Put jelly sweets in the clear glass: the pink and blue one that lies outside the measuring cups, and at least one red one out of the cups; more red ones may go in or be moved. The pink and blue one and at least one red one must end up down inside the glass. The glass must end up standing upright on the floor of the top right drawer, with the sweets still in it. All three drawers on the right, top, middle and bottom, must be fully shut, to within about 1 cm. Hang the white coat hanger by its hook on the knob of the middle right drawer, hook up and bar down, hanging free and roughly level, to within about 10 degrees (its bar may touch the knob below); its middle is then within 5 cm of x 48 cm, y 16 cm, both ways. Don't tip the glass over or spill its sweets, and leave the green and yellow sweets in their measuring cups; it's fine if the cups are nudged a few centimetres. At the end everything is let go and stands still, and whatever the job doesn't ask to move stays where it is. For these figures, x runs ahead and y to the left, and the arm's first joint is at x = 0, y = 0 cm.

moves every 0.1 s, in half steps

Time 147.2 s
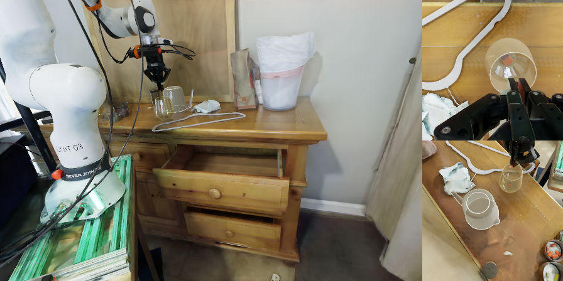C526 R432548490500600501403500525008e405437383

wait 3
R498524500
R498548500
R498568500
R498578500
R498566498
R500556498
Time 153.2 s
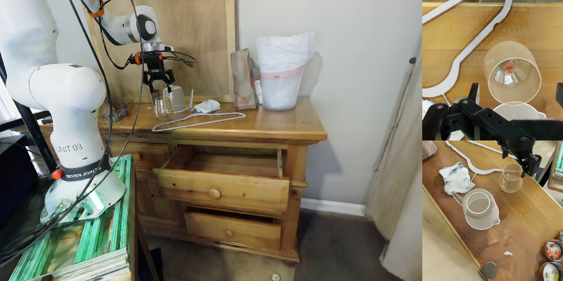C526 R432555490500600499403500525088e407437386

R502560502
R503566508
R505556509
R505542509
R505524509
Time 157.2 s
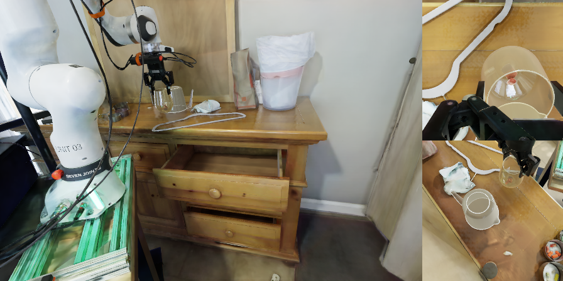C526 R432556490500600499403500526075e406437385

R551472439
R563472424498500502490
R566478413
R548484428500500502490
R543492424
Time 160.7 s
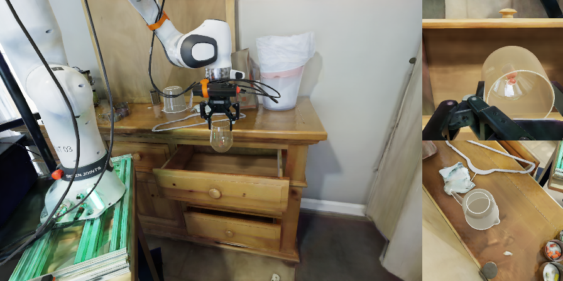C526 R500578422497600500403497526075e421439379

R568580510501500492490
R555586505499500492490
R543590505499500494490
R533586506
R527590507
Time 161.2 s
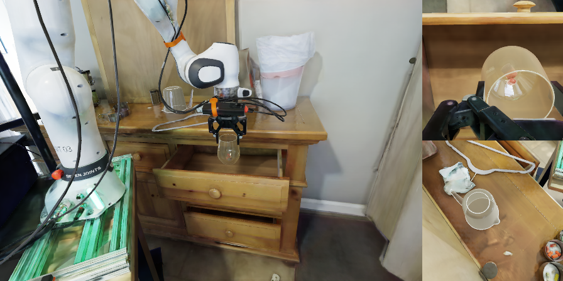C526 R505594423497600500404498526075e432444391

R525594507501498494490
R523590507501498494490
R523594505501500494490
R523598505
R523578505
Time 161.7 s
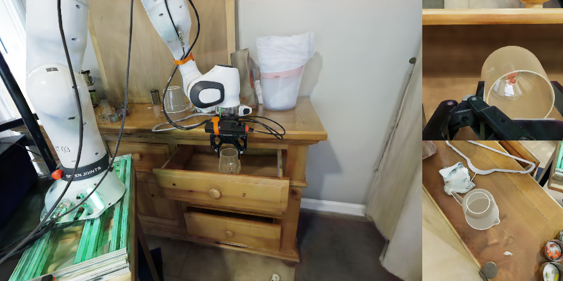C526 R505610423497600500404498526075e443453399

R521578506
R521578506501498494490
R521570508501498494490
R521562506501500494490
R521548506501500494490
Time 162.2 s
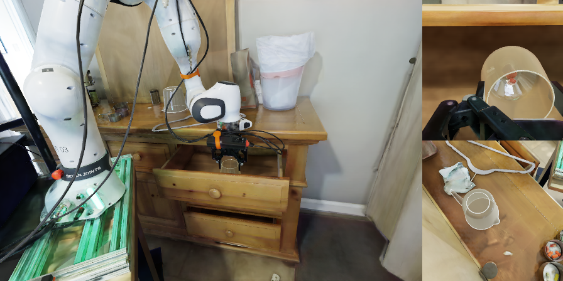C526 R505623423497600499403497526075e451461403

R521536506501500494490
R519524506501500494490
R519516506501500494490
R517508506503500494490e513510494
R515508504503500494490e513508494
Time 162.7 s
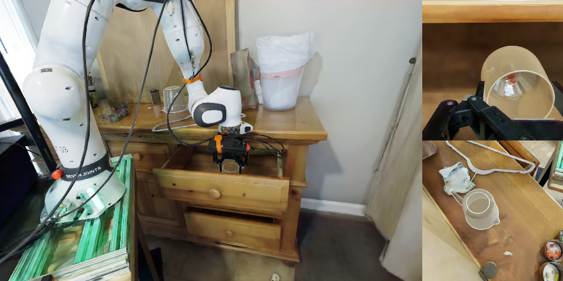C526 R506626423497600500404497526075e454464404

R514508502501500494514
R512508501501498494513
R512508501499498494513
R510506501500498496507
R506504499
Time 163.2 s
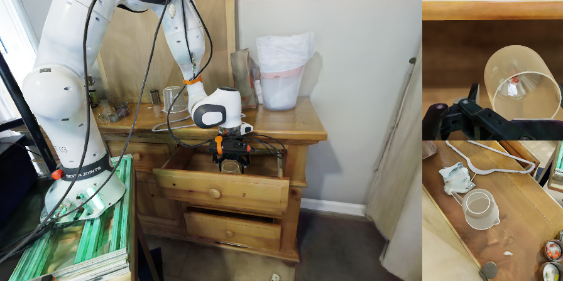C526 R507627423499600500403499526088e455465404

R504502500
hold
hold
hold
hold
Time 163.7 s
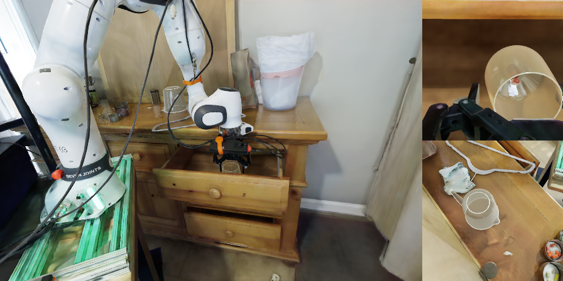C526 R508627423500600500403500525088e455465404

hold
R500480502
R500460502
R500426500
R496394498
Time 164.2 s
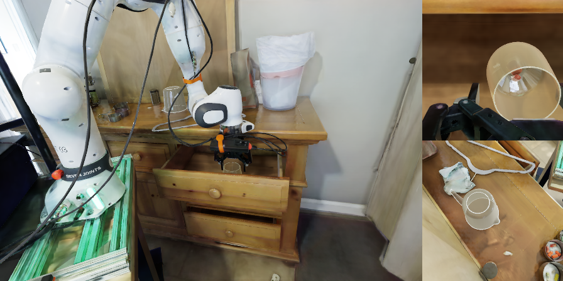C526 R509626424501600500403501526088e455464403

R489368493
R479352492
R469384492
R463422490
R458460489
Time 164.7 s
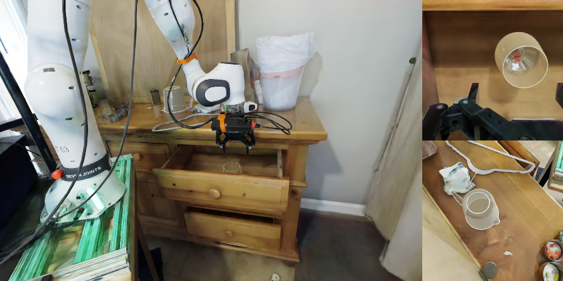C526 R512606425502600501403502526088e444452398

R462484486497500506500
R466492488497500504500
R477490493
R486488498
R494488501
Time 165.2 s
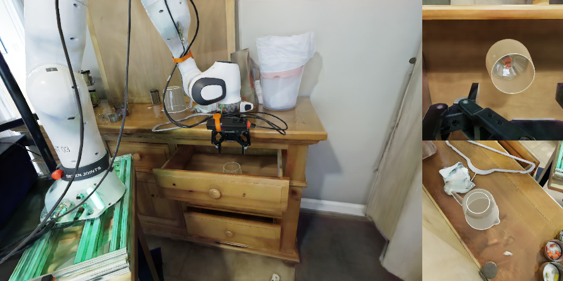C526 R508605423500600500403500526088e441451397

R500492500
R502496500
hold
R502504500
R502504500
R502504502
R502504502
R502504502
R502504502
R502504502
R502504502
R503504494500500502500e506502499
R503506471503504506500e507502493
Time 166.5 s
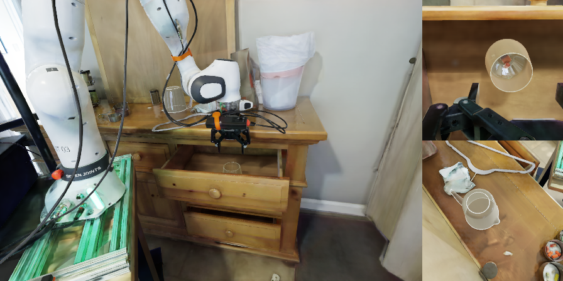C526 R507604423500600500403500526088e440450396

R503508439503508510500e510502485
R501510405508512515500e515500476
R495512380512514519500e516498466
R488510372521516520500e517496460
R481506375526516519500e515496456
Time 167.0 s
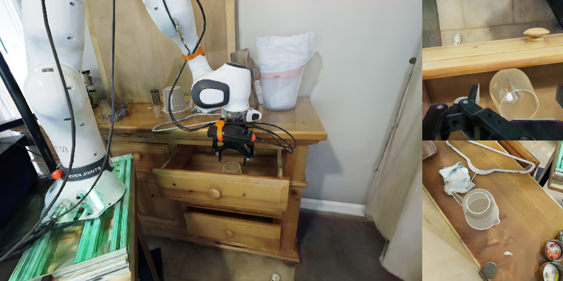C526 R506606405490599505407489535088e443450392

R477502390532518514500e511494454
R477496410533516510500e507492457
R479492430533514504500e501492460
R486490451528512499500e498492466
R491488473524508497500e495492474
